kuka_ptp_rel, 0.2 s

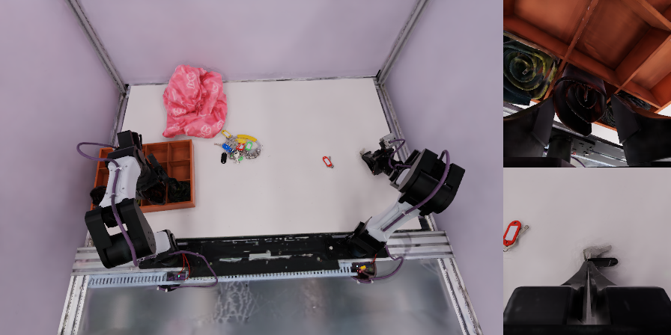R joints -40 100 30 27 -60 -40, 332 -407 27, 84 43 -33, 46 -89 2, 3. L joints 16 76 49 -50 -5 -19, 217 371 71, 20 15 -97, 58 -82 -1, 76. Camera -177 47 947, 47 -2 -89, -5 -100 0

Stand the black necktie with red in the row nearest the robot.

R: PTP_REL {A1 0.09, A2 -0.23, A3 0.10, A4 -0.48, A5 0.30, A6 0.14}
R: GRIP(0.0)
L: GRIP(76.5)
